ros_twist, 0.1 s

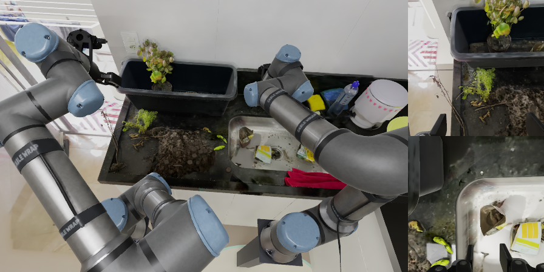R 533 -201 193, 6 17 -98, 0 -99 -17, 33. L 372 359 443, 50 2 -86, -2 -100 -3, 88. Camera -159 -3 993, 54 3 -84, 7 -100 1

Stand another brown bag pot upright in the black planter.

right_twist: {linear: {x: -0.012, y: 0.035, z: -0.199}, angular: {x: -0.12, y: 0.06, z: 0.08}}
right_gripper: {position: 0.034}
left_twist: {linear: {x: 0.000, y: 0.000, z: 0.000}, angular: {x: 0.00, y: 0.00, z: 0.00}}
left_gripper: {position: 0.088}
